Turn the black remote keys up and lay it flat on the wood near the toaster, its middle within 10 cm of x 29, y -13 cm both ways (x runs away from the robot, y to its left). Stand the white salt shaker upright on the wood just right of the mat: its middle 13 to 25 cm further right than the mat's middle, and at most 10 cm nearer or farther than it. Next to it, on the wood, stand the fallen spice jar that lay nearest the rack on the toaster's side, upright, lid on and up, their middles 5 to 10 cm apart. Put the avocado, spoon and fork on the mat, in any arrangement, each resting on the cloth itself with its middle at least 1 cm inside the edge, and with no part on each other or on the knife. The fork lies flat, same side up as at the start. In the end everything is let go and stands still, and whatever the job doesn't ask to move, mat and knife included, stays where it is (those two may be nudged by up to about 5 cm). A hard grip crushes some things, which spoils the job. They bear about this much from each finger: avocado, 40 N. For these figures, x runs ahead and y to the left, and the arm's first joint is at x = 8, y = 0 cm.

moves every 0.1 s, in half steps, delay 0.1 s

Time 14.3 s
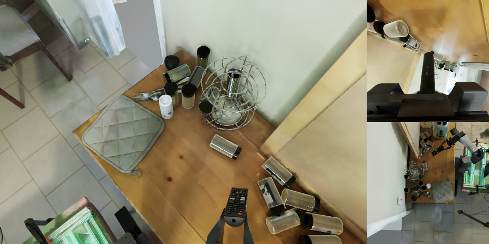C566 R525639259532545583406528521040

R527556456504530550500
R509568435500524542500
R490578419494516534500
R471580422490506527500
R466560452490498518500
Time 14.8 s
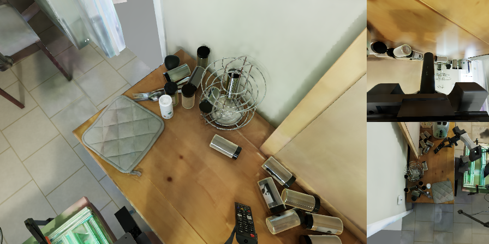C566 R530645248536549580408506538040

R461554460479494515500
R461554457467492515500
R462568448457494522500
R463584440452496528500
R462596445448496529500
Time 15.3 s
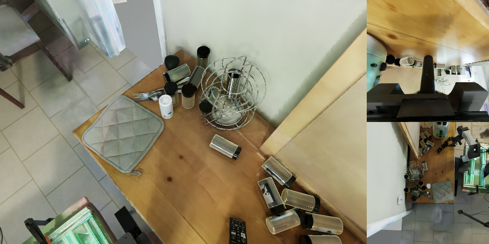C566 R526650239535558574408506539041

R465604445446494531500
R468608445443496531500
R468614445442496532500
R472596455455498528500
R472592460462500527500
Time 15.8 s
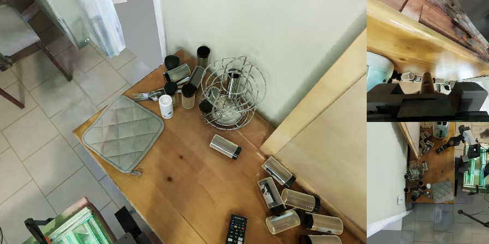C566 R524661232528577557407507536040

R472588466466502525500
R472584469469502525500
R475576472470502524500
R476560476476502521500
R477556477482502518500
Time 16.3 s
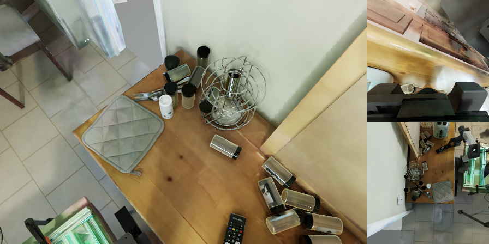C566 R522670229524585547407507536040

R479556479483502517500
R479558482484502515500
R479558484486500517500
R479556484486500517500
R479554484489500517500
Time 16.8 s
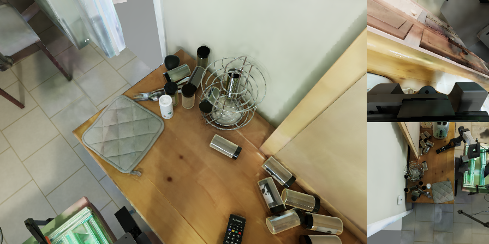C566 R522673228524587543407508535040

R477550486489500517522
R479546487490500516522
R479540490490500516516
R479534493494502514500
R479532496496502516500
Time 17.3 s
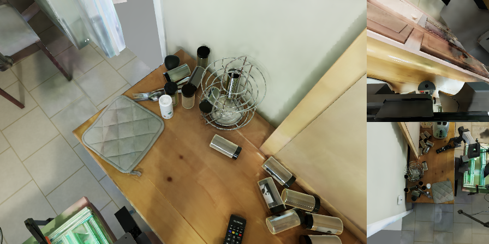C566 R522676227523589540407508535062

R479532496496502516500
R482526496496502513500
R490516496497502508500
R496508496
hold
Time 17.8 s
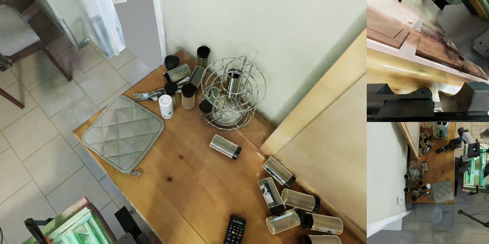C566 R520680226517591538406503535061

hold
hold
R500466506501498499500
R500434508500496497500
R501422533496482490500
R500424557489468483500
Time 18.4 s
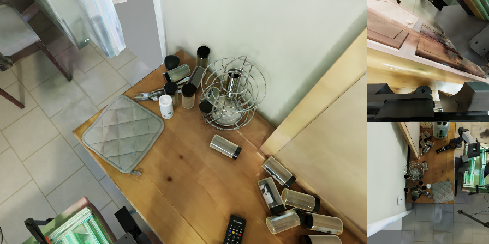C566 R520677226517591538406503535061

R491446582487458482500
R488462588487454482500
R495472583486456480500
R501474583486458480500
R507478558490472482500
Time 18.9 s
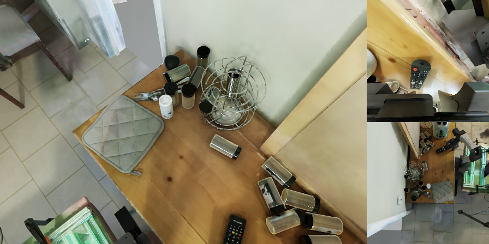C566 R517670241515592536401513506061

R512478558490474482500
R517476565490474479500
R518474567492474480500
R519472574493472479500
R522472574494474480500
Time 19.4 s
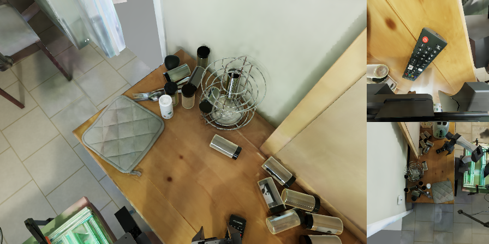C566 R516669255513593534403520484061

R521476575493474482500
R522478582494470483500
R524480584494470483500
R524480578496472484500
R525480582497470483500
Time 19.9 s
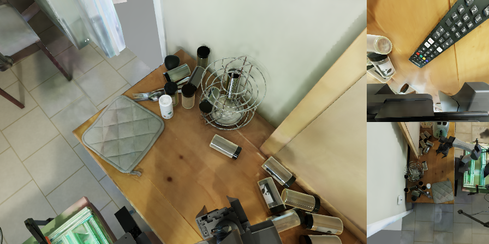C566 R518667269513594532411525463061

R526482584496468482500
R525482574497470483500
R528484576497466483500
R529486578497462483500
R525486568497466483500
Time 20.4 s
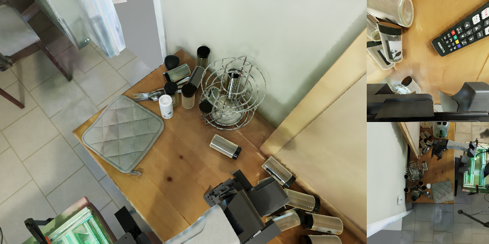C566 R522667283513594531421529446061

R522490565499464484500
R522490557499466484500
R524490555499466484500
R513492541499472487500
R508492534499474490500
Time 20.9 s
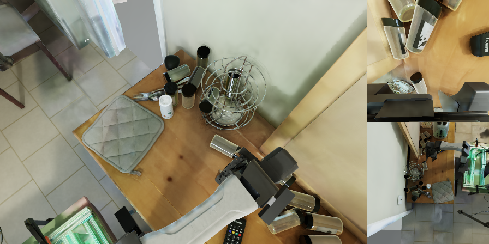C566 R528667294514594532435533432061

R508492531500476492500
R511492534500478492500
R504494530499478493500
R501492527499480496500
R501492524499482496500
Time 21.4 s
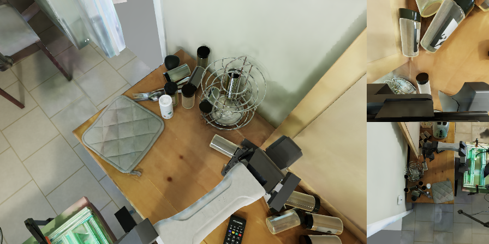C566 R531668299514593533443535425061

R501492521499482496500
R498494521499482496500
R496494518499484496500
R493492516500488497500
R490492510499490499500
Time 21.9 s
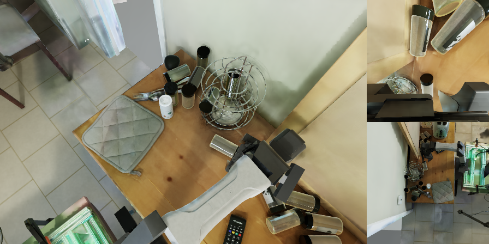C566 R533668301514593533449536422061

R491492508500492500500
R491492508501492499500
R493492510501492499500
R493492510501494499500
R494494508
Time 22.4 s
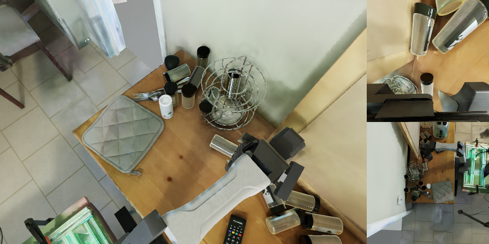C566 R533668302514593533451536421061

R496498504
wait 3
R499518507
R499538513
R499554518500500503500
R497566523
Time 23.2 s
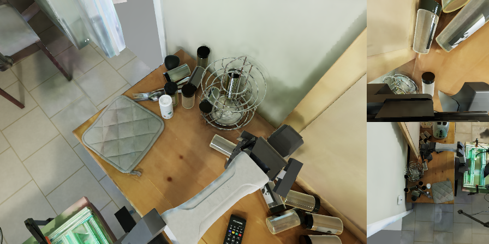C566 R532669303514593534453536420061

R503560523
R507548521
R510534518
R510526516
R506520511503502497490
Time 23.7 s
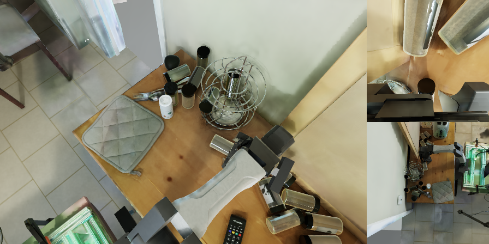C566 R532678306511594533453534419061

R504516507501502499490
R501514504
R501512501
R500512500
R500512500
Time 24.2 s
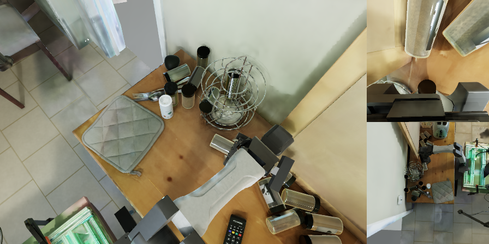C566 R533679307512593534454536419050

R500510500
R500506500
R501504501500502500460
R501504501500502500460
R500504500500502500461
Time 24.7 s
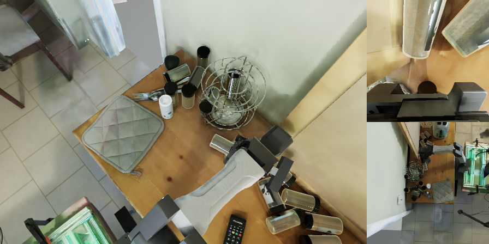C566 R533680307513593534453536420040

R499504499499500501462
R499504499497500500462
hold
R499480493
R496458487
R494432483
R493406479
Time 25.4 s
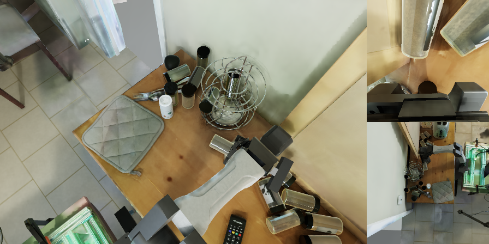C566 R532679307512594533452534419039

R499414484
R499434487504500496490
R496452487
R497456489504498496490
R501456493506498494490
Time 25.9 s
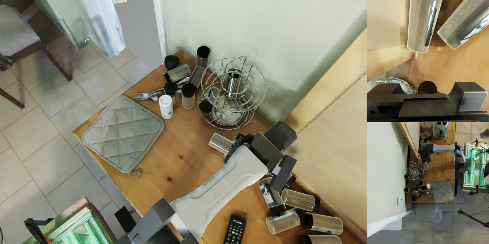C566 R531674306510595531451532419039

R503454494507498493490
R504456496507500493490
R507462499507500493490
R506478500504500496490
R503498500
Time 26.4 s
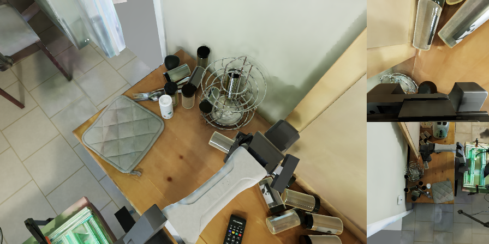C566 R531669305512594533453535419039

R499510499
R497510500
R497510500
R497510500
R497510500
R497510500
R497510500
R497510500
R497510500
R500508500
R500506500
R501506501
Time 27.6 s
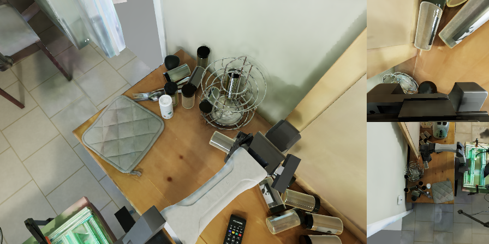C566 R531668305513593534453536419039

R501504501
hold
hold
hold
hold
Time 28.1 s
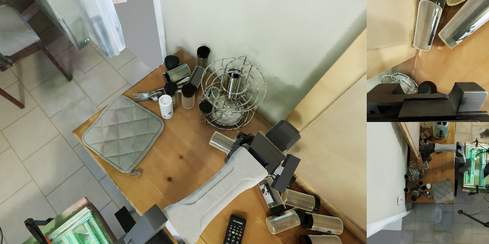C566 R531668305512594533453535419039

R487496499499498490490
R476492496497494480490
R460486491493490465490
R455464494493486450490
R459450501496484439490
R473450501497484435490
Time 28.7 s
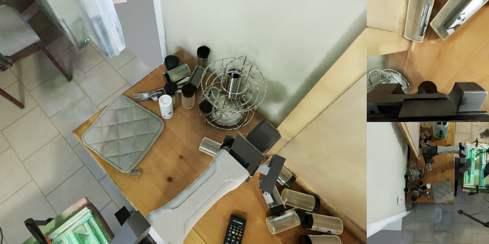C566 R523671302519594528461534414039

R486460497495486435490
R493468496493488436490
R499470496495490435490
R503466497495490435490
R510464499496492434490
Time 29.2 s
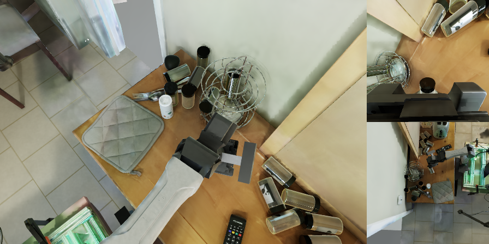C566 R514669301544585529485538409027

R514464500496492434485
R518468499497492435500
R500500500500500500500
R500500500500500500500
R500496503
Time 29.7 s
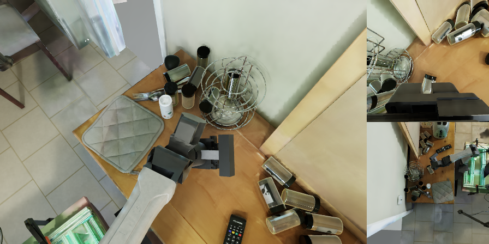C566 R512670301560574530502537407000

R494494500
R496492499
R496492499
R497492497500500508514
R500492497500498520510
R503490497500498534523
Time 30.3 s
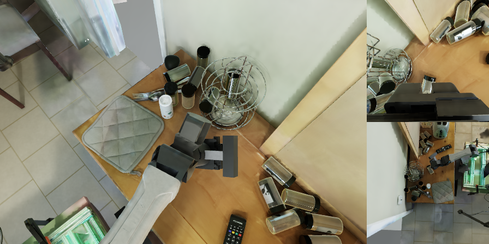C566 R512670301558576530500537407008

R508488497498500544509
R504492496497500551522
R493498496496496555512
R486500494495496558520
R482500496497496559510
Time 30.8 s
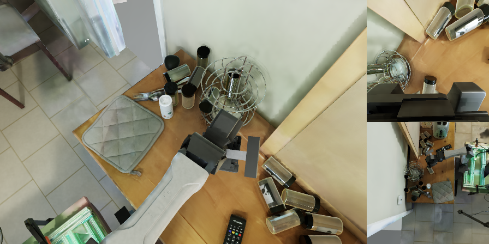C566 R516668302537589528487535407042

R482498496498498558514
R482494496498498558505
R480492494498498558506
R483490494498498558500
R482490493500496542500
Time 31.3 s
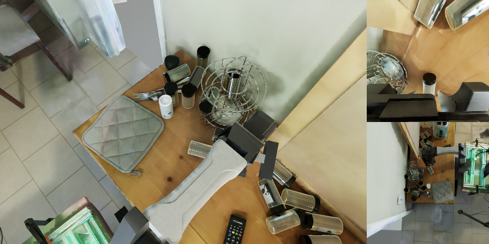C566 R518668302504596527474527407058

R480490491498496527500
R479488493500496514500
R487486499501496507500
R496488501
R500490503
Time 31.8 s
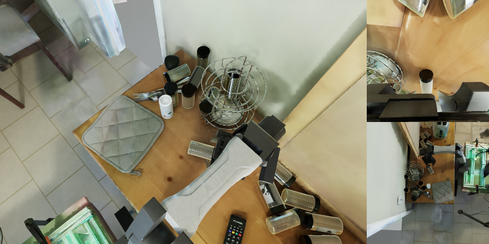C566 R516667301489596526471522407058

R503494503
hold
hold
hold
hold
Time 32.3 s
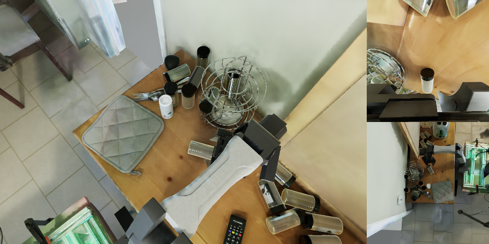C566 R516666302489596527472523407058

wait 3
R499520504
R499540510500502500500
R497560514
R496570516500504500500
R499564518
R496554521
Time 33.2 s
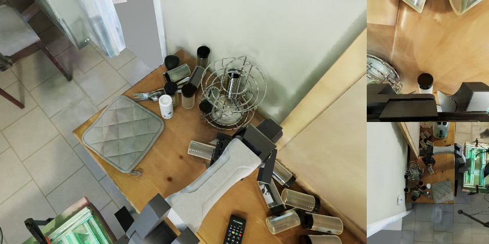C566 R515674302488596526471521407058

R497542523
R496534518
R496524513500502497494
R494518508499502499494
R494514506
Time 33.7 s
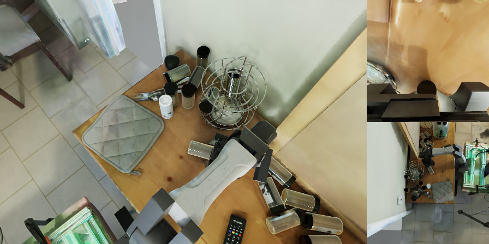C566 R515679304489596527471523407051

R494514503
R493514501
R493512501
R494512500
R496508499
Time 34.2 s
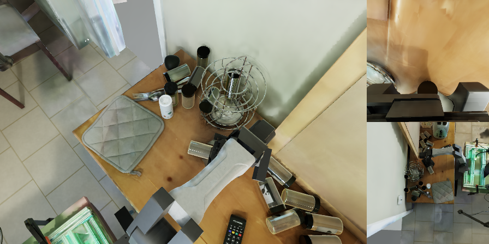C566 R515680305489596527471523407051

R500506497499500499460
R500506497499500499460
R500504497499500499460
R500504497499500499461
R500504497499500499461
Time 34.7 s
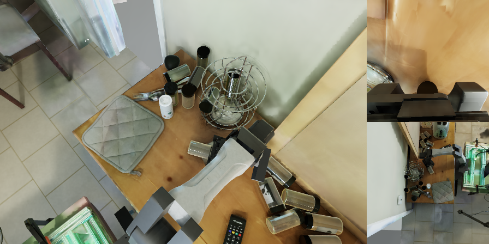C566 R515681305489596527470523407040

R500504497499500499461
R501482493
R504458490
R506432486
R509408483
R507424484
R500450483
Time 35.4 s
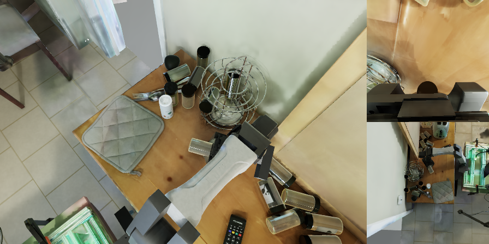C566 R515674305490596527470523407040

R496472482
R499476484
R504476487
R507476490
R507476493
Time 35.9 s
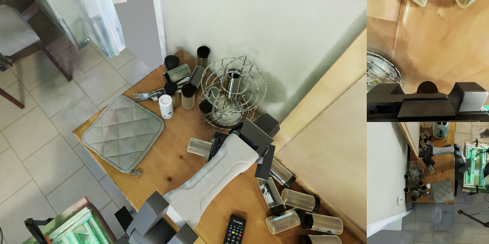C566 R514672304488596525470520407040

R506478497
R501482501
R499486501
R499490501
R499496501
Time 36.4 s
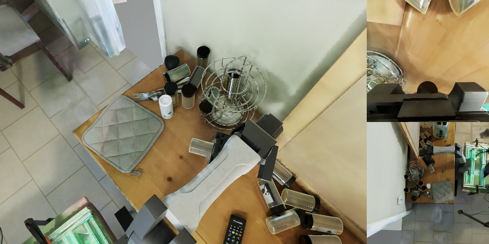C566 R515669303489596526471522407040

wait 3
R494500500499496490490
R489500497499494479490
R483498494497492466490
R477502494496488456490
R480506497495488449490
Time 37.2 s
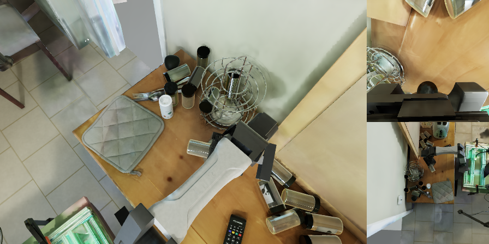C566 R513667301499597526476525406040

R490510499495490446490
R501512499493494445490
R507512501495496443490
R511512503495496443490
R513510501496496442490
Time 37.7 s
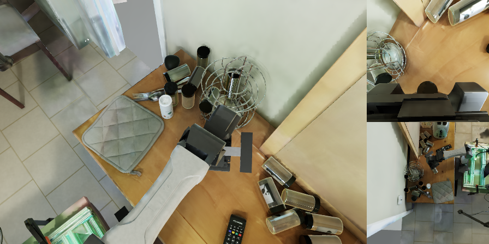C566 R507667300526593525495528404040

R517508503496496442490
R521506504497496441490
R523504506497496441490
R523502506497496441490
R521500504497496441490
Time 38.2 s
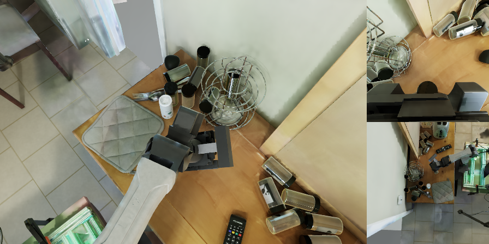C566 R505668299554580527511525404040

R520498506497496438490
R514494503497496438490
R508490503497498438490
R503486500499498439490
R496484499499500439490
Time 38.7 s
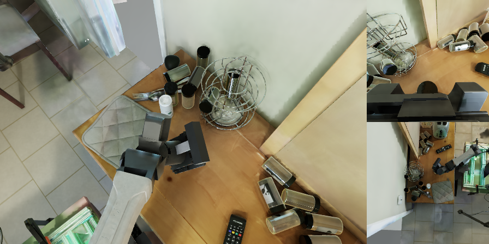C566 R504669299575559530526516405040

R490482496499500439490
R486480494499502439490
R489490491500502443490
R492498491500504449490
R501500493502506465490
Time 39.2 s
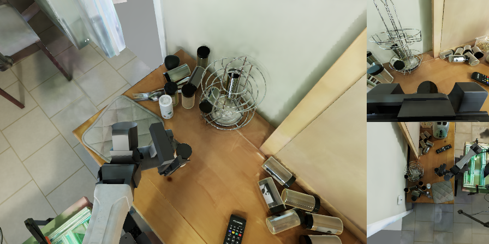C566 R499669298588532535536503407040

R506502497504508476490
R508506500506508486490
R506520500503506492490
R503530497499504493490
R500532497497504494490
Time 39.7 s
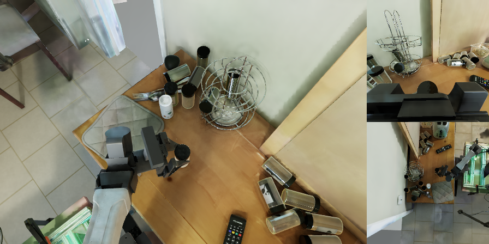C566 R499669298592521534535502406040

R500534497496502496490
R500534497496502496490
R500532497496502496490
R500528497496502496527
R500522497496502496527
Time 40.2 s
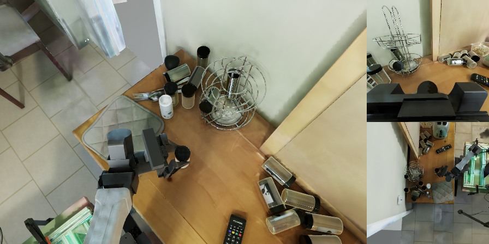C566 R500672298592520534534502406040

R500520497496502496526
R499522496494502497507
R499524493493502496500
R499522493492502497500
R499514496
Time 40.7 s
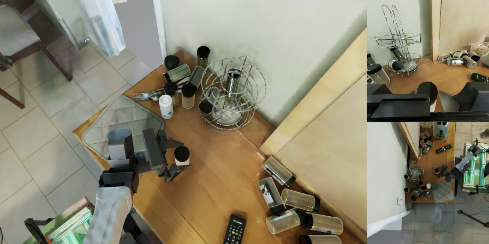C566 R500673298592519533534501406066

hold
hold
hold
hold
hold
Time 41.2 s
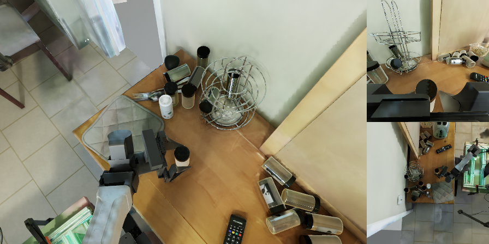C566 R500674297593519532533499406066

R487492496
R476482493
R460470489501496501500
R455462483503496503500
R446470471499488504500
